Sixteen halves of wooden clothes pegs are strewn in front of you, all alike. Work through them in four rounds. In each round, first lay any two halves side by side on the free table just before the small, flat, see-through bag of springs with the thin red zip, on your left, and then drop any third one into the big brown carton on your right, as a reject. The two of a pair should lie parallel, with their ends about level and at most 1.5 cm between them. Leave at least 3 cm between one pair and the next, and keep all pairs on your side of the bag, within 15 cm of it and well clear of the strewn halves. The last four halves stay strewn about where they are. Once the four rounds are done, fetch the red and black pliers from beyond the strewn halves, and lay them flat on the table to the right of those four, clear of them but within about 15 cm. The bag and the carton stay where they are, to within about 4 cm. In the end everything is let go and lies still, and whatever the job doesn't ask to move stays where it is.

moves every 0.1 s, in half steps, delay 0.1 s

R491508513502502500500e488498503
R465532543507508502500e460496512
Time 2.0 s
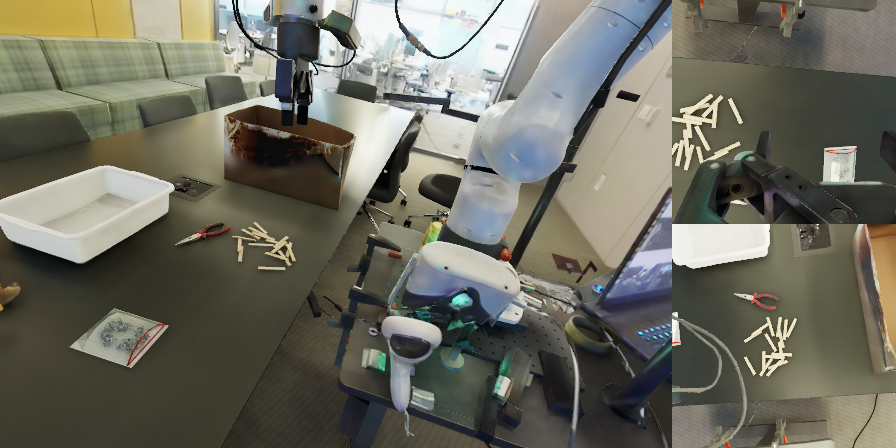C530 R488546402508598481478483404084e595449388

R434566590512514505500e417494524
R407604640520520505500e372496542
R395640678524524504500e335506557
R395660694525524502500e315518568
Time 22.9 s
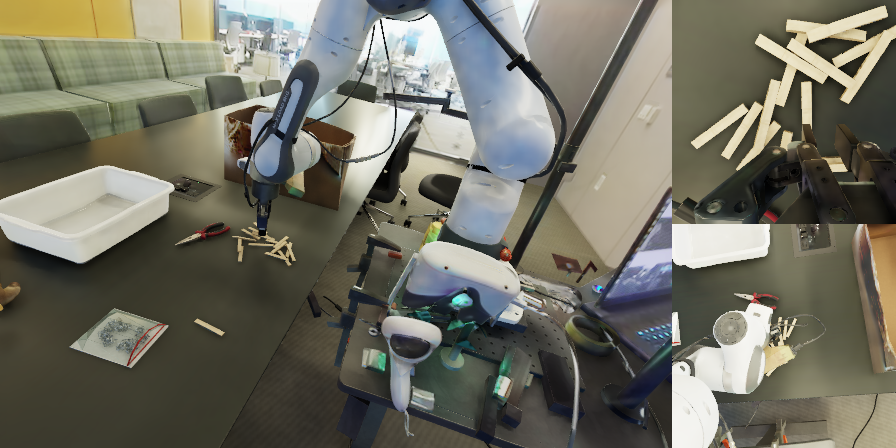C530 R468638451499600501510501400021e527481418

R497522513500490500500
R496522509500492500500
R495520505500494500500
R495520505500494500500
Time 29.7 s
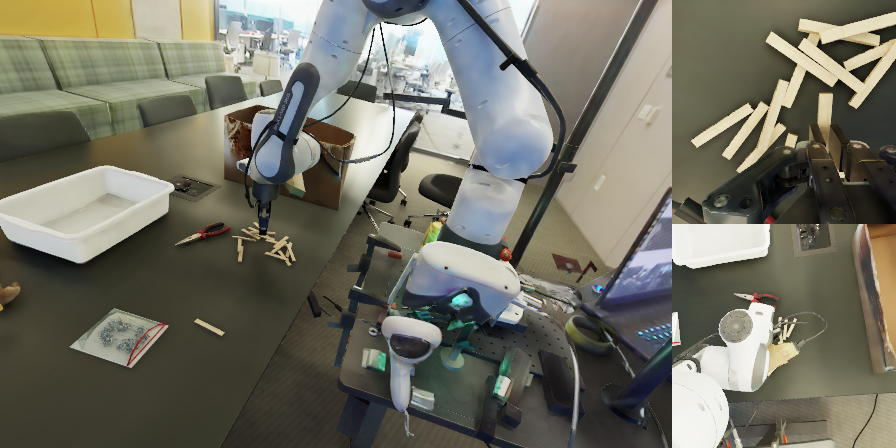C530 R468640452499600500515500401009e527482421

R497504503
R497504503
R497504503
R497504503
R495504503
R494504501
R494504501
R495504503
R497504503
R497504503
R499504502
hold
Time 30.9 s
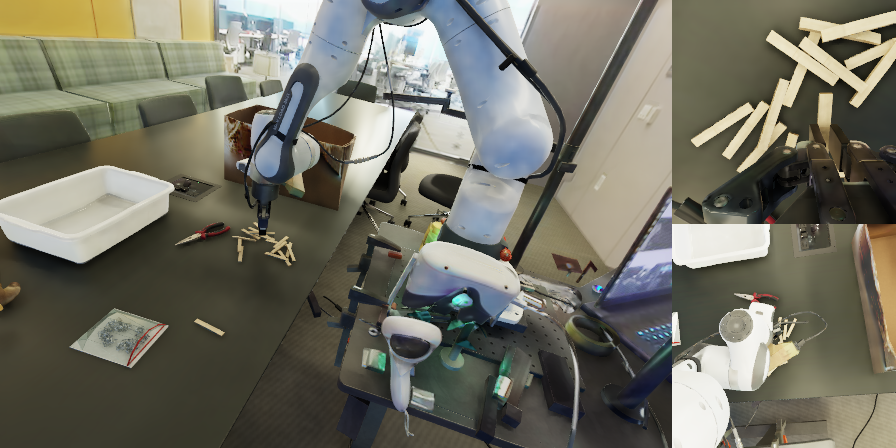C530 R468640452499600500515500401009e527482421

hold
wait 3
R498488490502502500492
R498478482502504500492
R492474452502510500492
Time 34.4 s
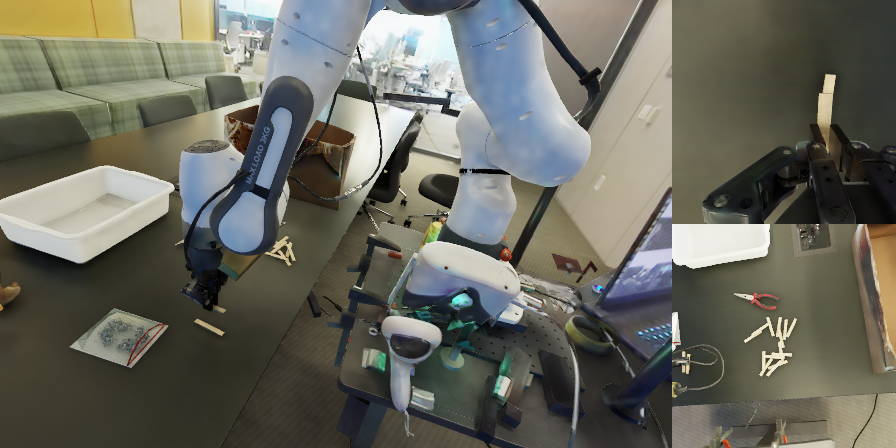C530 R455639373498600500466499406009e522481375

R495532470503512497492
R496532484503510497492
R496528493503508497492
R497526497503508497492
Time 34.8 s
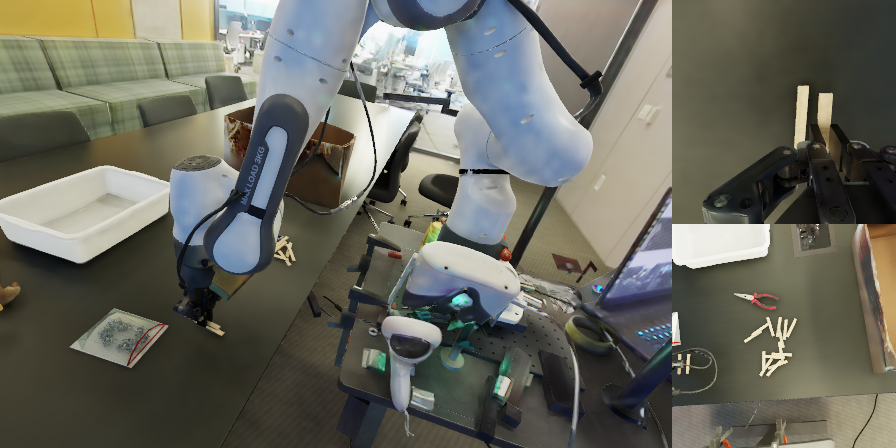C530 R454643367499600500463500407009e520485371

R498522499501506498492
R500520498502506500492
R500518498
R500516498
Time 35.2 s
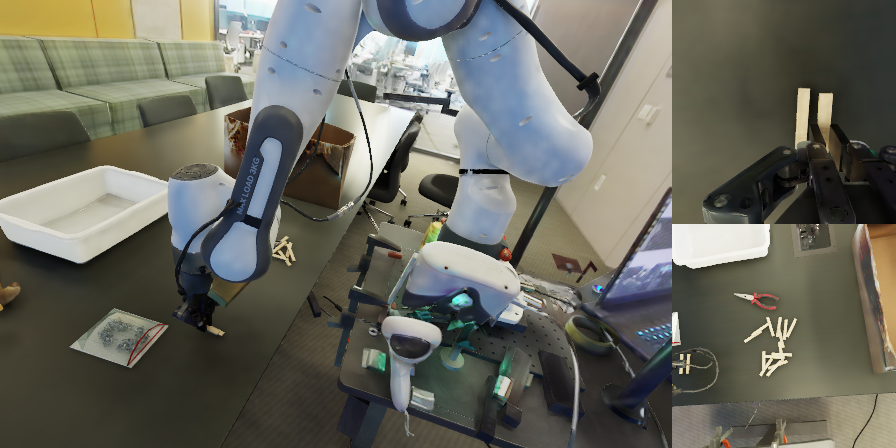C530 R454647367500600501463501407009e518488371

R499514496
R497512497
R497508497
R497504497
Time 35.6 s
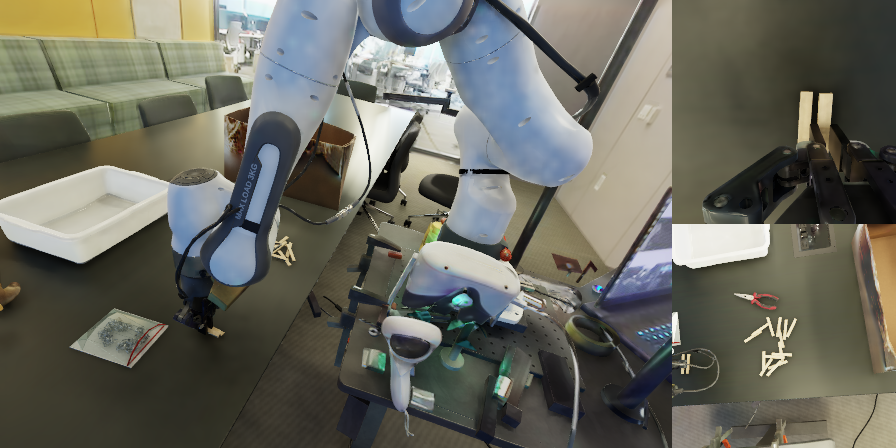C530 R454649367500600501463501407009e517489370

R497502497
R497502497
R499502496
R499502496
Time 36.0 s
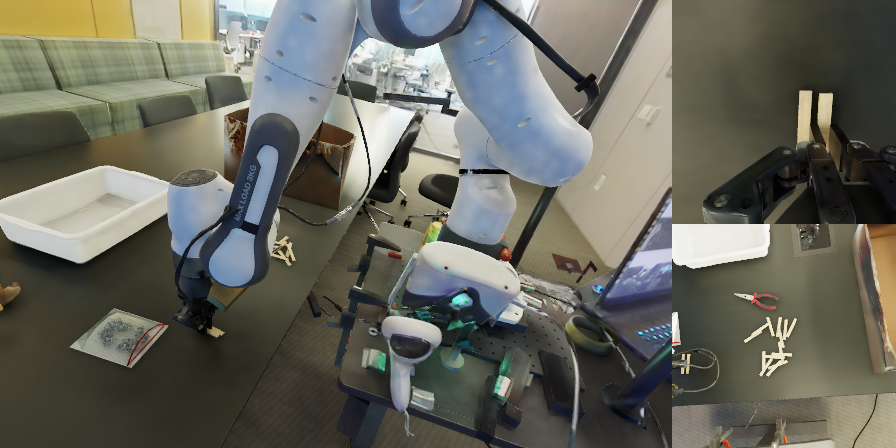C530 R454649367500600501461501408009e517490370

hold
hold
hold
R499498504
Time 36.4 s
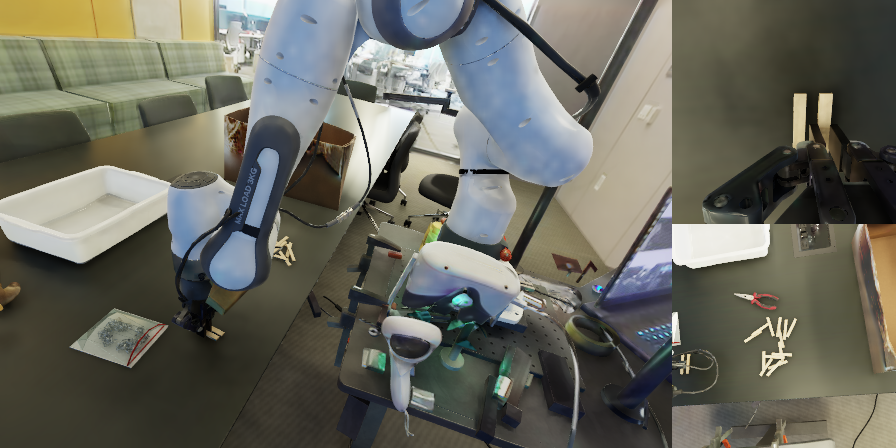C530 R454649366499600501460501408009e517490369

R499498504
R501498504
hold
hold
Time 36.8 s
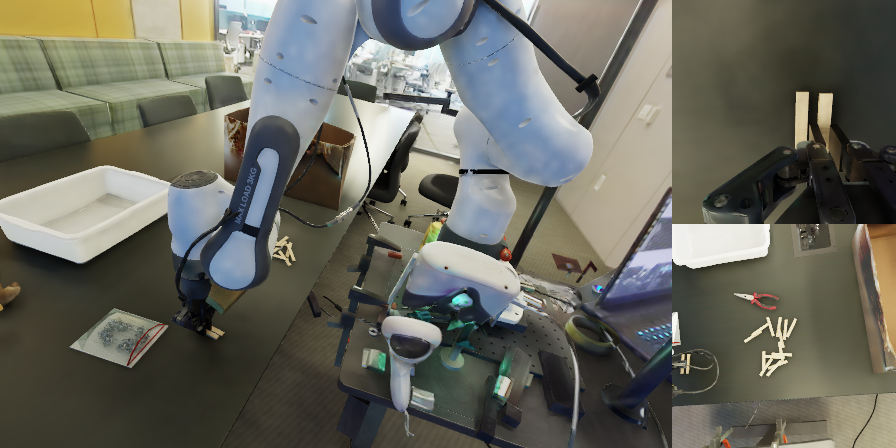C530 R453649367499600501460501408009e517490369

hold
R502498500500500498514
R502498500500500498512
R502482500500500498512
R502468500
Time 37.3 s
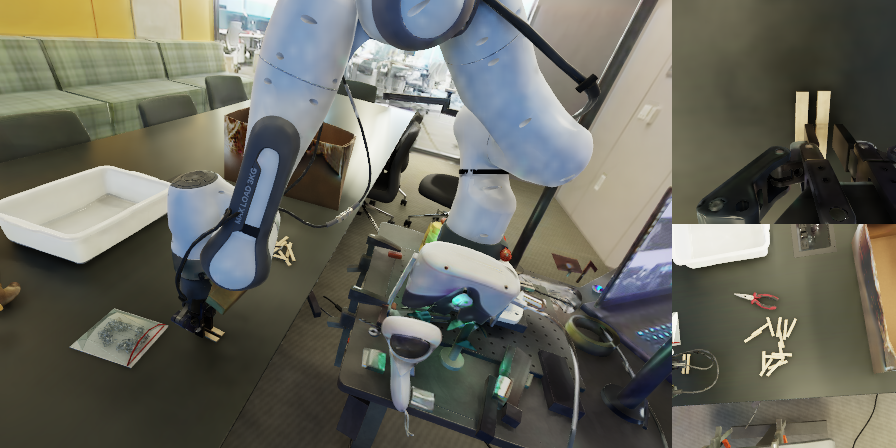C530 R453649367499600501460501408019e517490369

R509442520500486498500
R518420539500474498500
R532420564499466496500
R545430584499462494500
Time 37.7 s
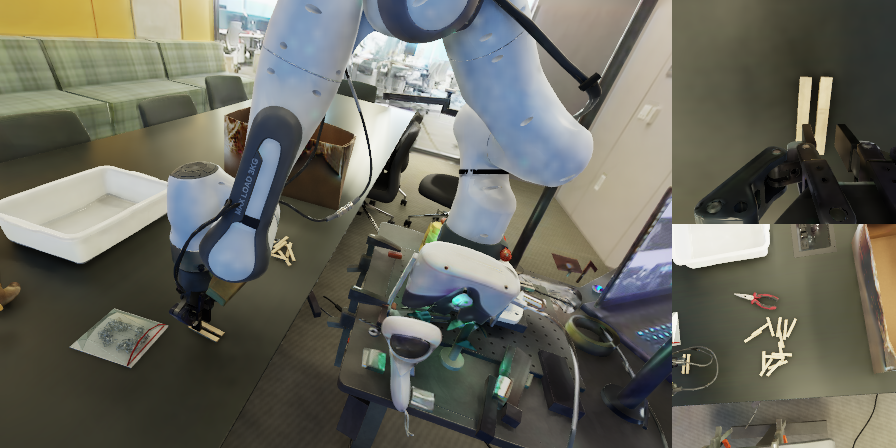C530 R452644369497600502465501406021e519487371

R552442596499462494500
R547458575499470494500
R546468569499470494500
R545472565497466497500
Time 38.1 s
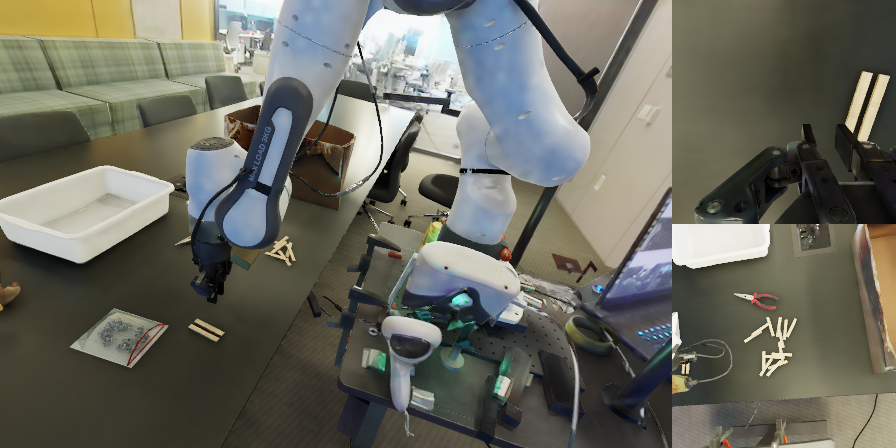C530 R456638383498600503479502402021e522480378

R547476573498462499500
R537478557498470499500
R536478563496470501500
R535480566496466501500
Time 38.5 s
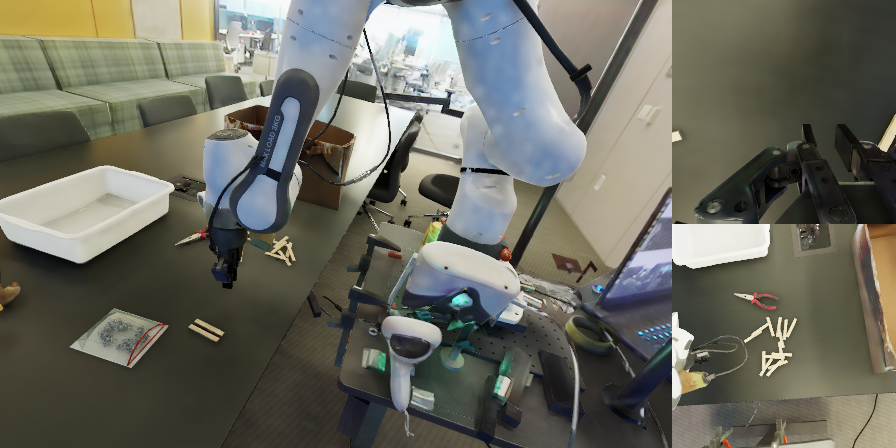C530 R460637393500600503493503400021e523478385

R537480575496462501500
R531482560496470501500
R530482563496470501500
R530482565499466502500
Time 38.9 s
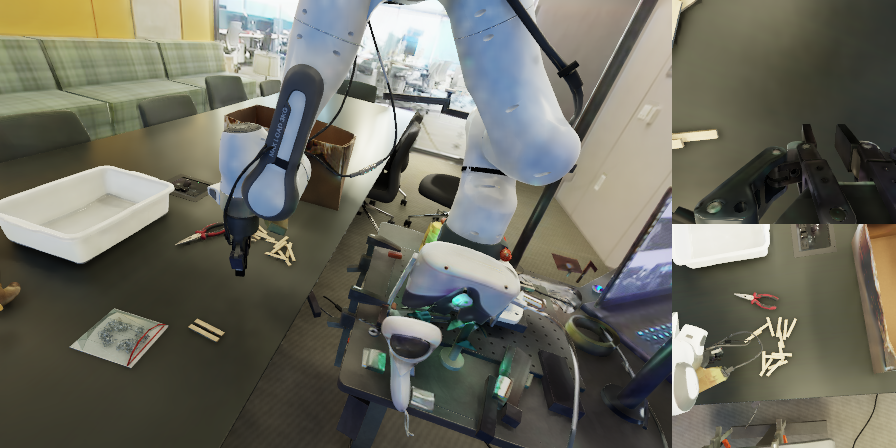C530 R464637404500600502506502400021e524476393

R535482574499462502500
R528482557499470502500
R529482561497468503500
R530482563497466503500
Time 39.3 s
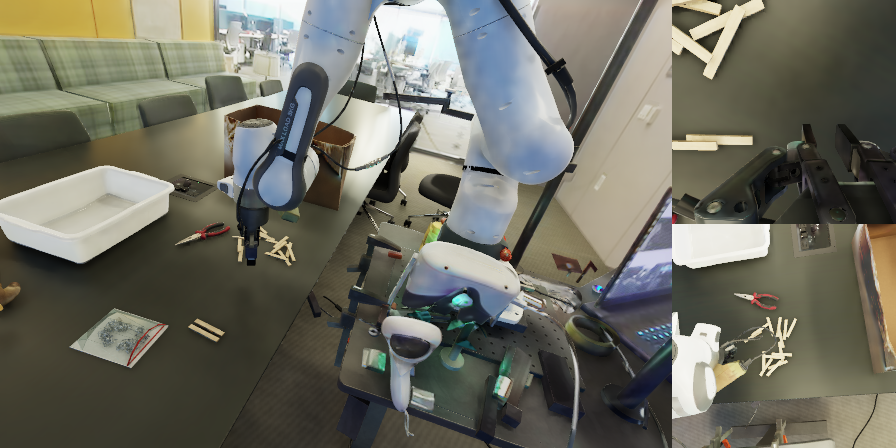C530 R468637415500600502520502402021e525476400

R533482574497462503500
R527482559499470502500
R528482563499468502500
R526484564499466502500
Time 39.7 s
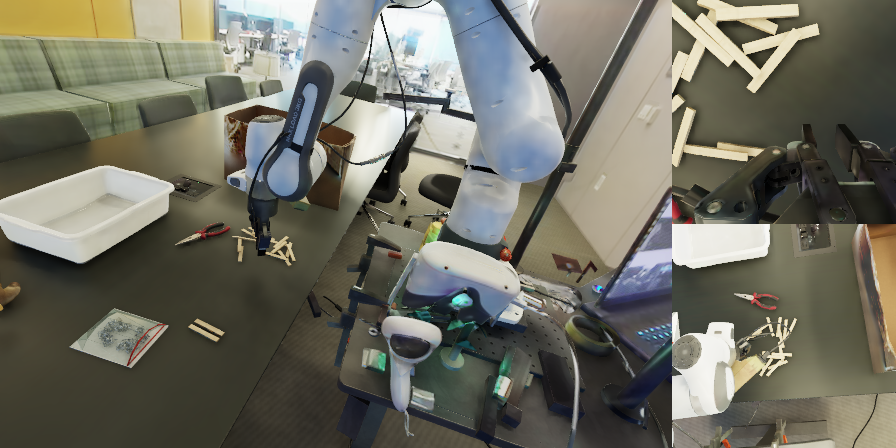C530 R472637426500600501533501406021e527475408

R530484571497462503500
R524484556497470503500
R524484564499470502500
R522486567499466502500
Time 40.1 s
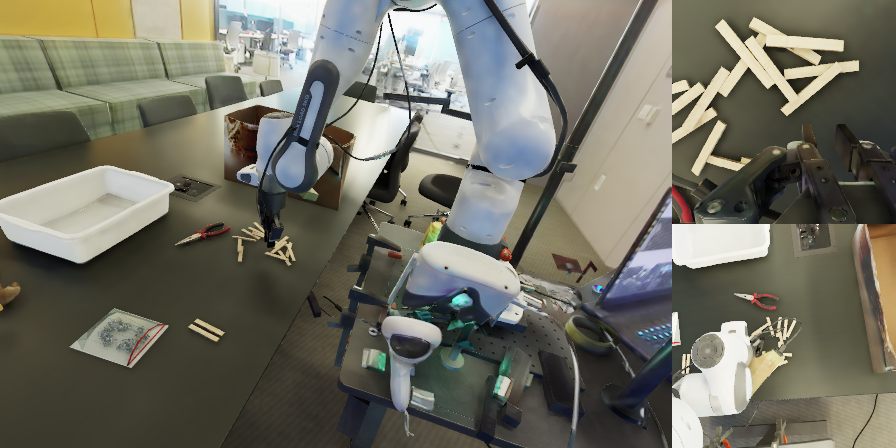C530 R476637437500600501545501411021e530475416

R523486577499462502500
R515488560499470502500
R517492568499468502500
R519498569499464502500
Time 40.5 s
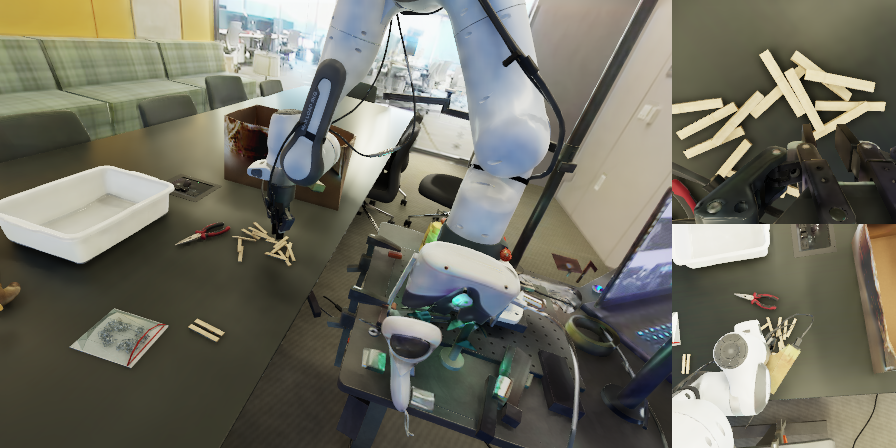C530 R480636447499600501557501418021e534476423

R520502573498462500500
R514504556498470500500
R512510549498468499500
R508512539498466499500
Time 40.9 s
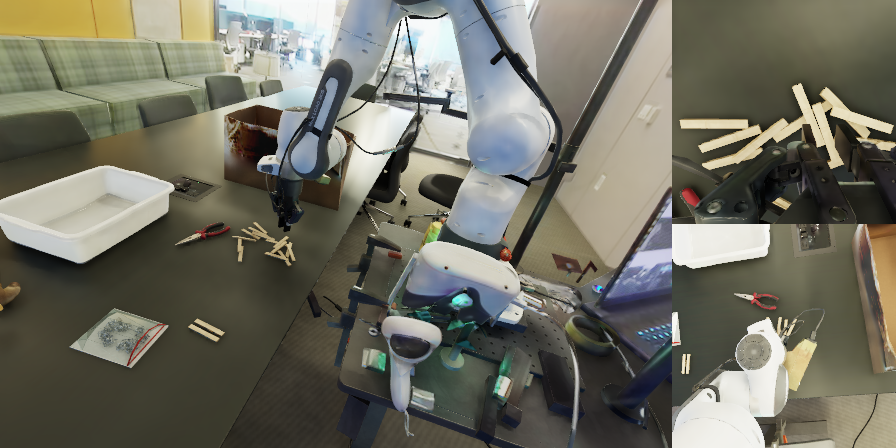C530 R483636458498600501568502427021e537476429

R505514536498464499500
R503512530498472499500
R502514526498470499500
R500516518498466499500
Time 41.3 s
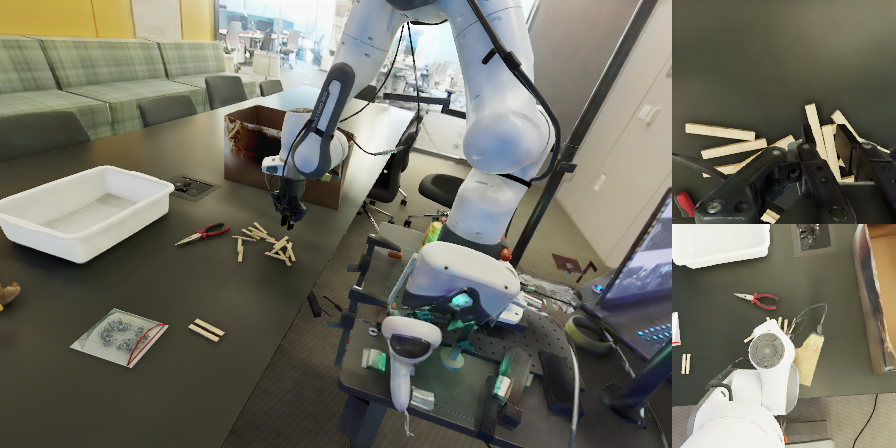C530 R485638463498600501577502436021e539478433

R499516515498466499500
R498514511498470499500
R498516509498472499500
R497516505498470499500
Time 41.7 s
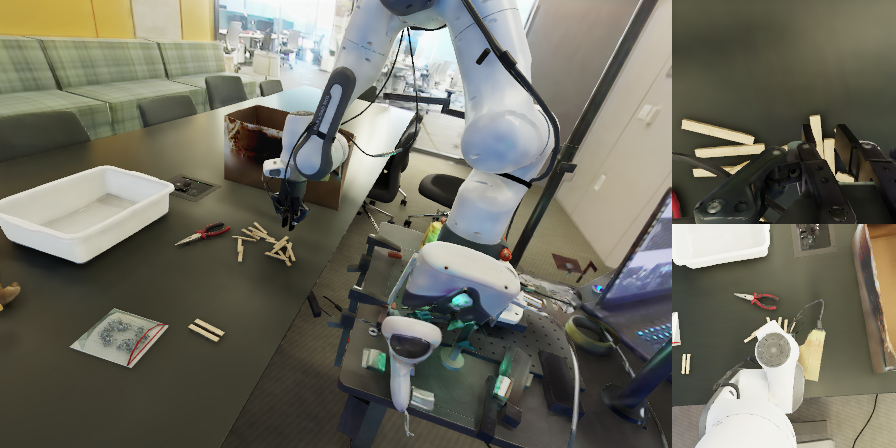C530 R485640465498600500585501447021e539480436

R497514503498474499500
R497512503498482499500
R497510503498488500500
R497506503498490500500
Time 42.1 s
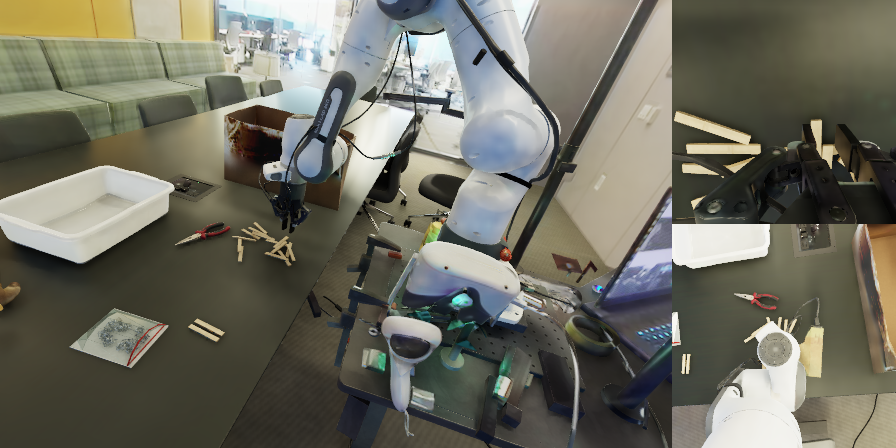C530 R486643465499600500589501454021e539482438

R497502503500492500500
R495500503500492500500
R495500503500494500500
R495500503500494500500
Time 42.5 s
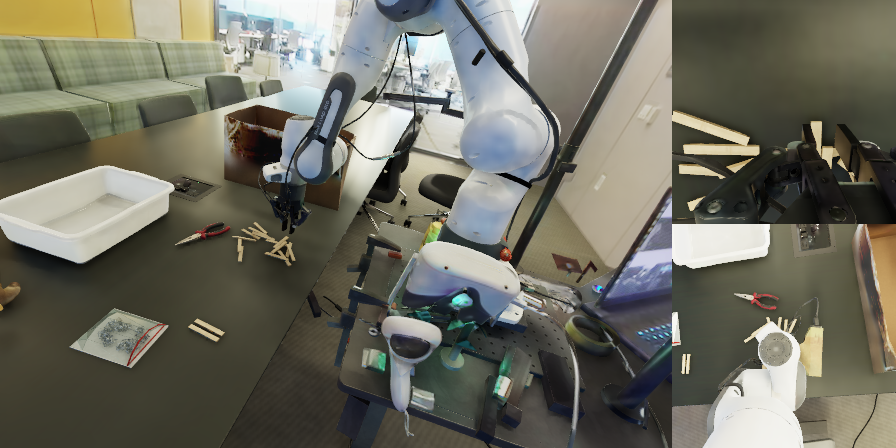C530 R486643465499600500590501456021e539483438

hold
hold
hold
hold
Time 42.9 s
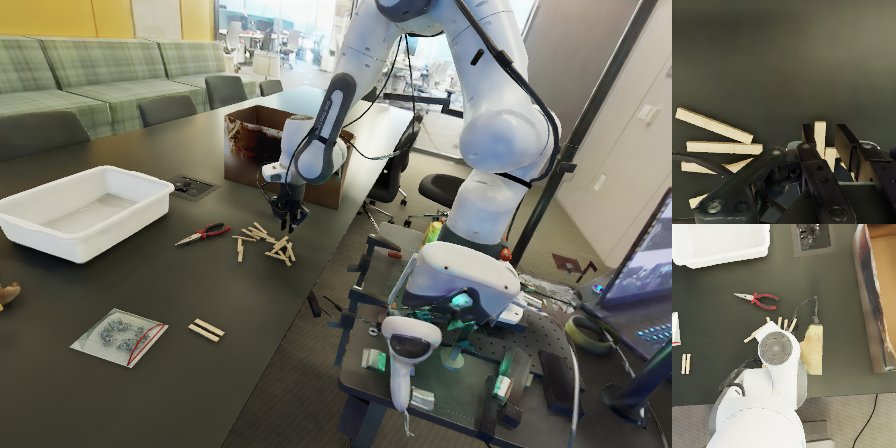C530 R485643465499600500591501457021e539483439

hold
hold
hold
R502510500
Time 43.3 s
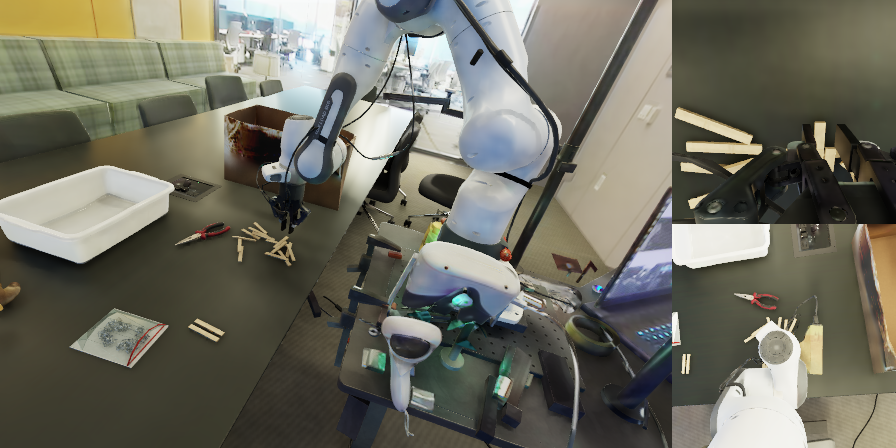C530 R485643465499600500591501458021e539483439

R502520500
R502520500
R500524502
R499524504
R498522507
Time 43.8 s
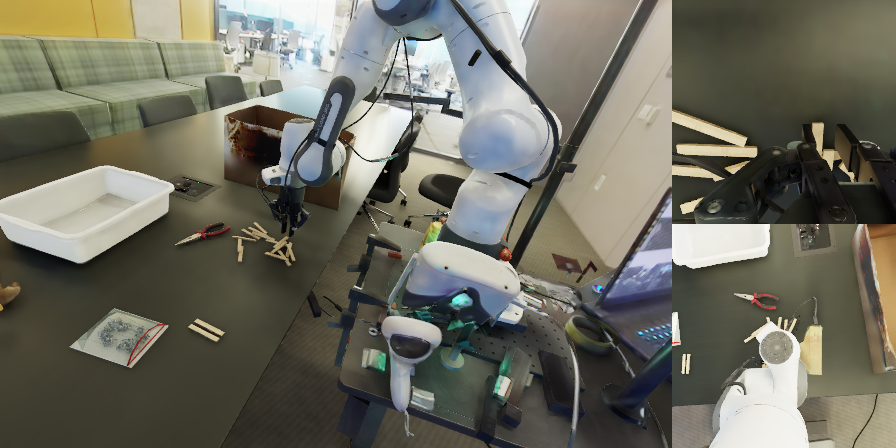C530 R486646464500600498591499458021e539485440

R498520507
R496518509
R496516507
R496514507
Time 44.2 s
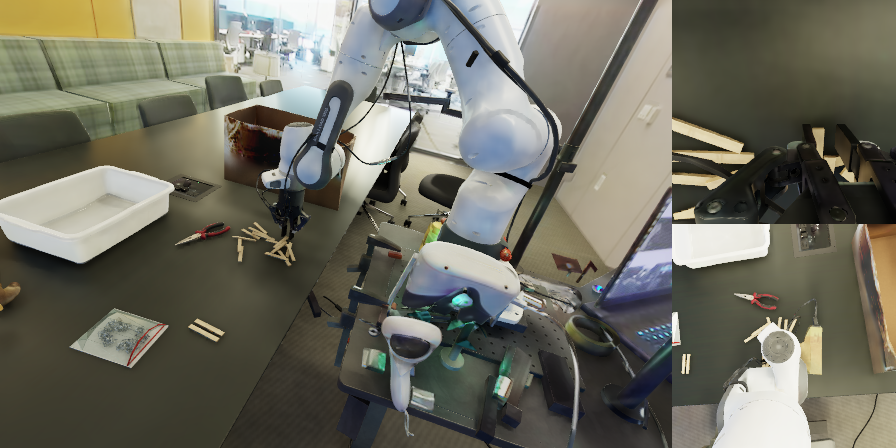C530 R486648464501600498591499458021e538487441

R496512507
R493510506
R493508506
R493506506
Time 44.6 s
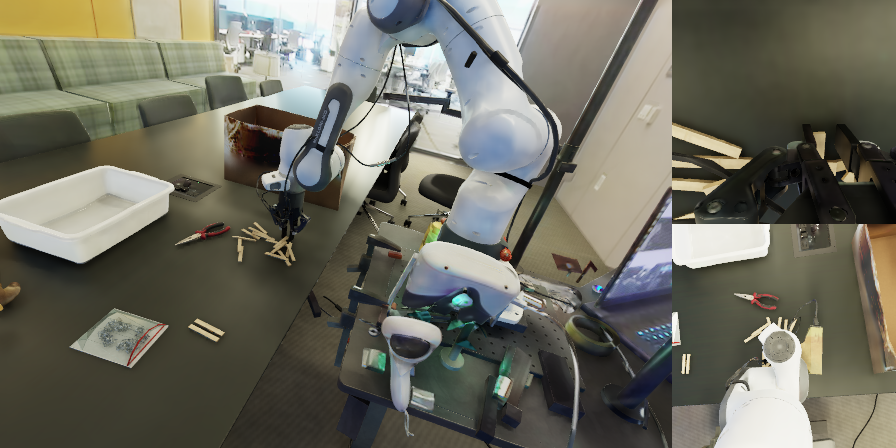C530 R486650464501600498591498458021e537488441

R493506506
R495504505
R497504503
hold
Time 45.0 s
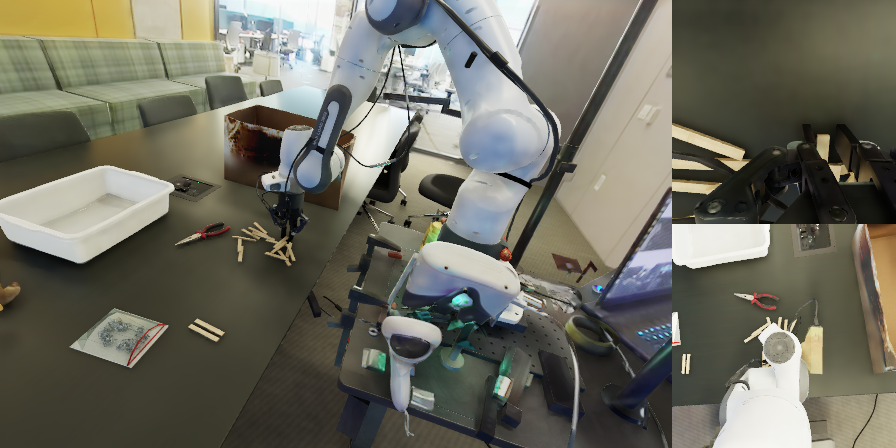C530 R485650465500600499591500458021e536489441

hold
hold
hold
hold
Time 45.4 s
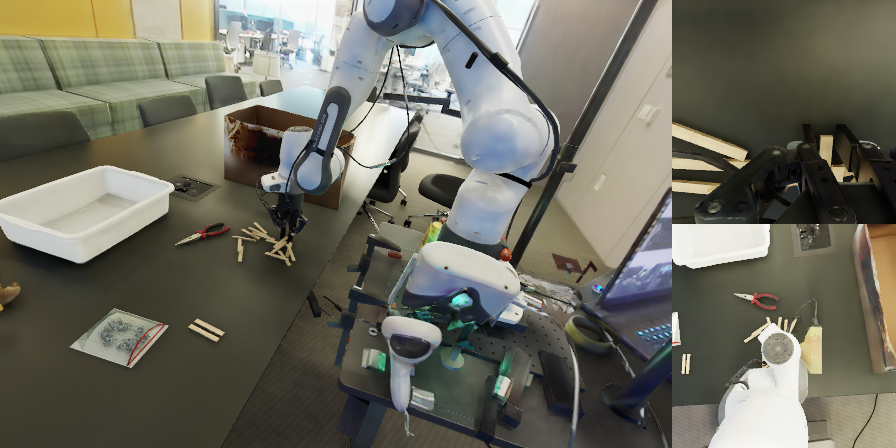C530 R485651465499600500591501458021e536489441

hold
R502498500498500500480
R502500500498500500480
R502500500498500500483
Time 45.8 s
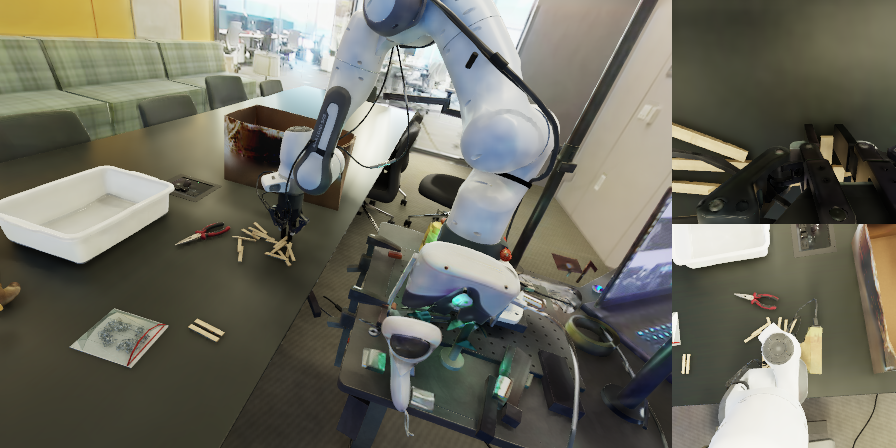C530 R485651465499600500591501458013e536489441

R504498499498500500491
R504490499498500500491
R501482498498500500491
R501468498
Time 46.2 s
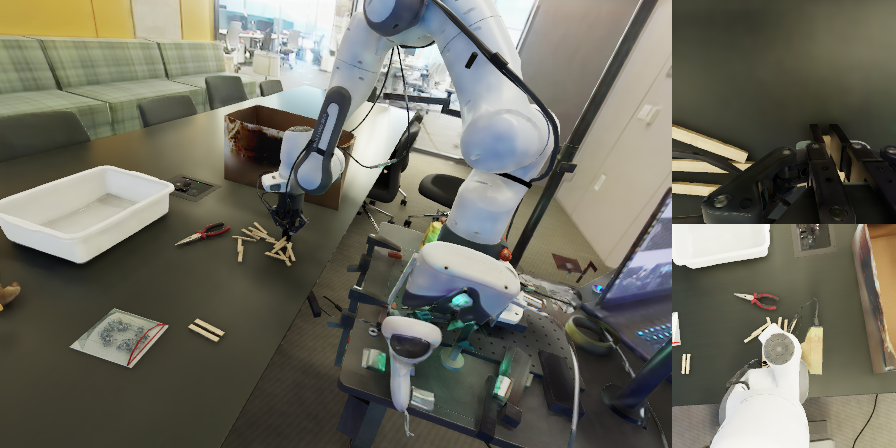C530 R485651466499600500590501457009e536489441

R501452496
R503442495
R505438497
R509442496
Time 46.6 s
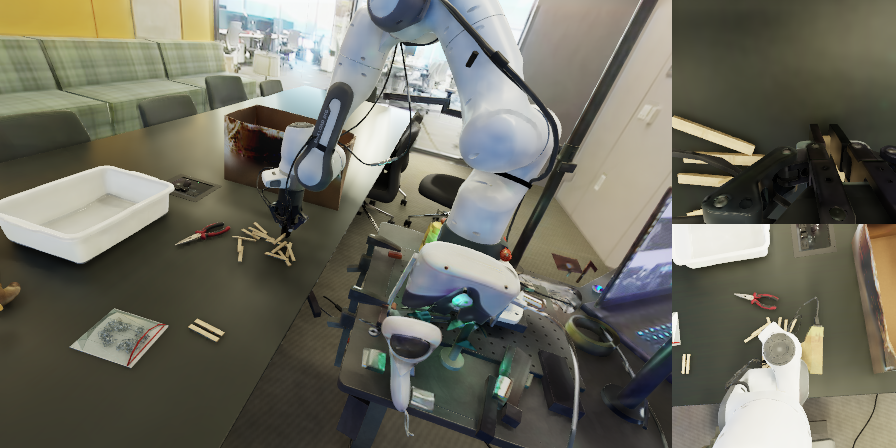C530 R484647466497600500590503457009e538487441

R511450495
R513462493499498494491
R513474493499496494491
R511480493499496494491
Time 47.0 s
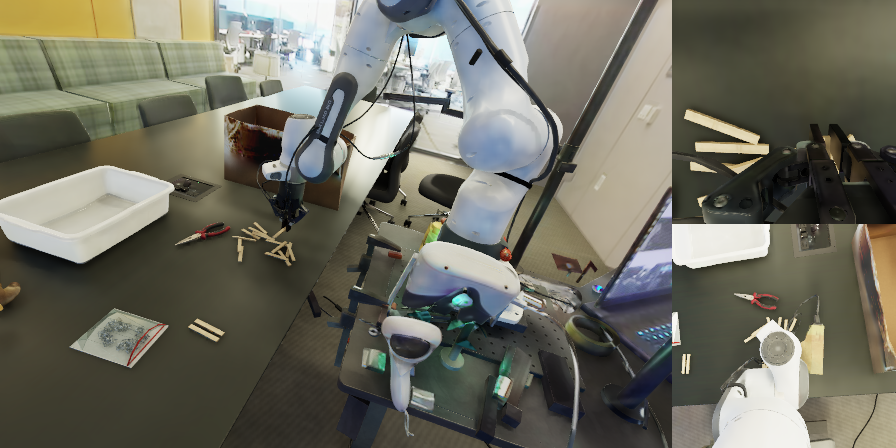C530 R484642466497600500590503456009e540483440

R509484494
R509486494
R507484494
R505486495
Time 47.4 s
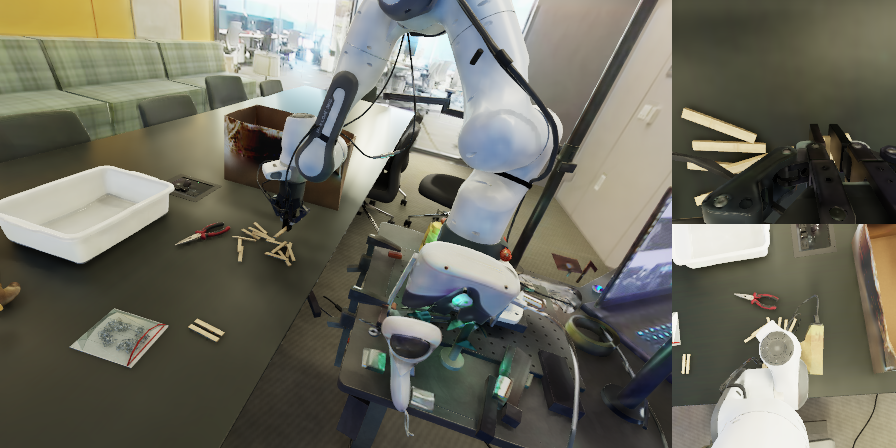C530 R485642466498600500590502457009e540482439

R503488497
R504494499
R502498500
hold
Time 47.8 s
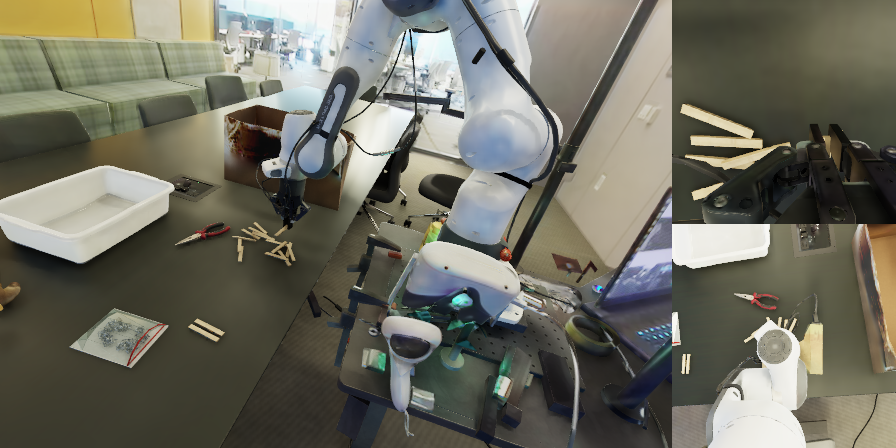C530 R485640465499600500591500458009e541481438

hold
hold
hold
hold
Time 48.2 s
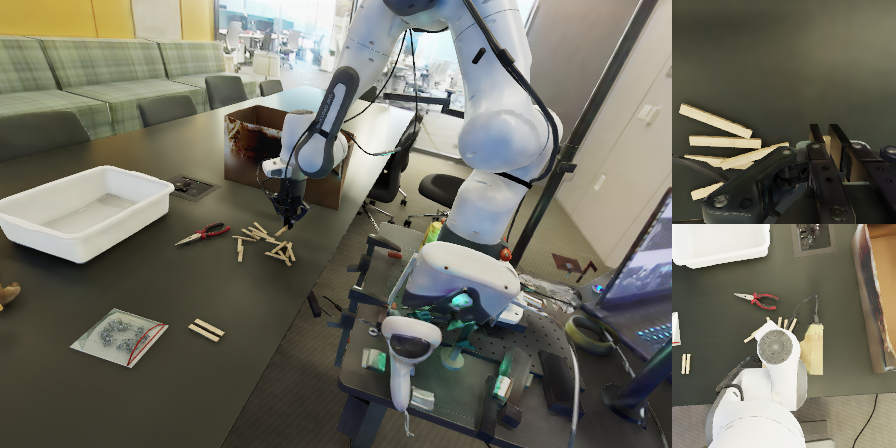C530 R486640465499600499591500458009e542480438

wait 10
R498490511500504502491
R500476518
R504442542500512500491
R508410560500516500491
R513378579502522500491
R515356587502526500491
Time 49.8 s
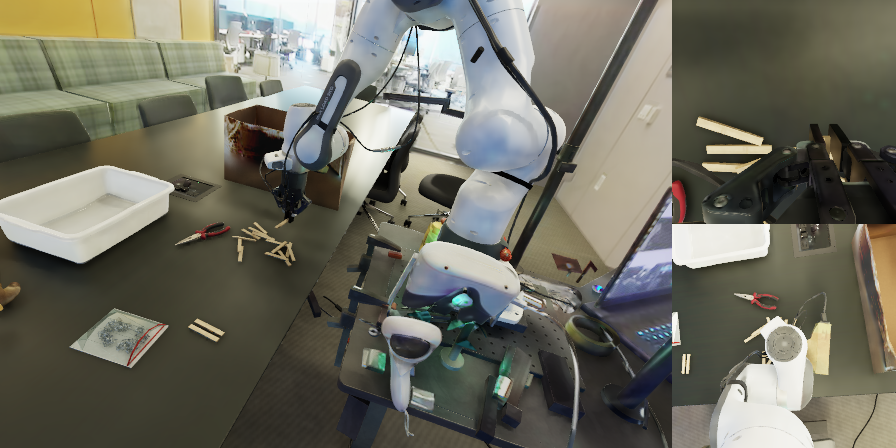C530 R485634471498600498588501452009e546478439

R519348588501532498491
R520346584501536498491
R520350582501540498491
R518352580501542498491
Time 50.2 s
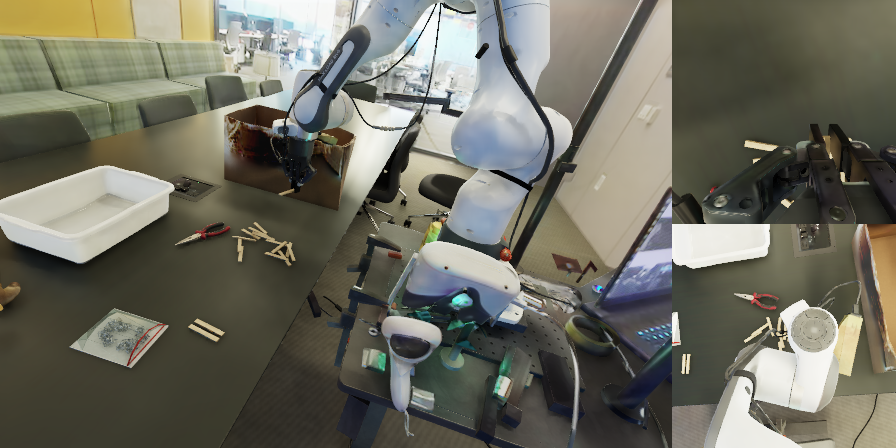C530 R487614485498600499579501438009e555468434

R516354581500548498491
R514356583500550498491
R518364592500554498491
R523374603501554498491
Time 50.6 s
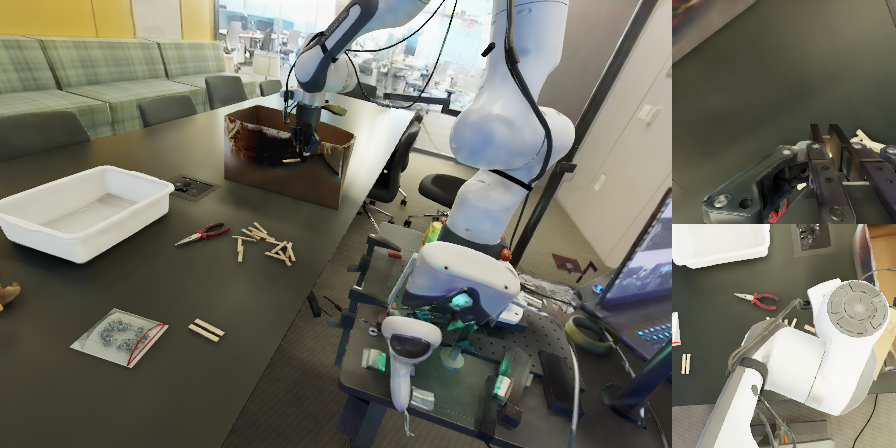C530 R489593498498600499564501423009e560463429

R525404603501548498491
R527432601500542498491
R525454595500538498491
R516474574500530498491
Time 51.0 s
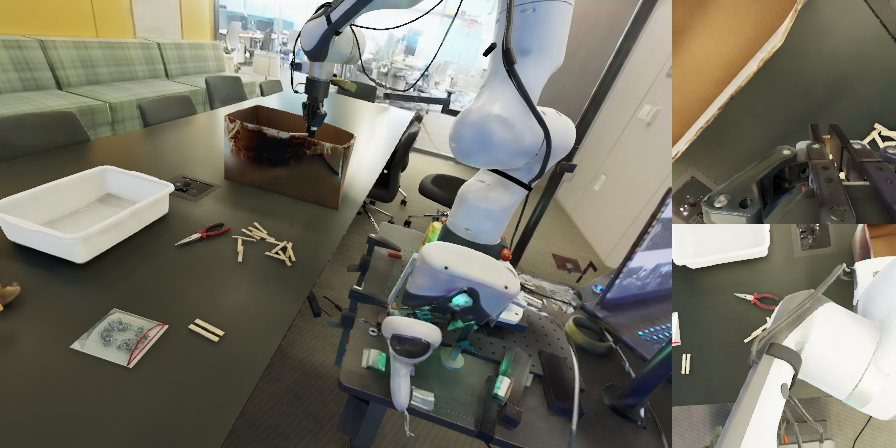C530 R493578513498600501546502411009e563461428

R515492579500528498491
R517502584500528498491
R521506596498530499491
R519506584498526499491
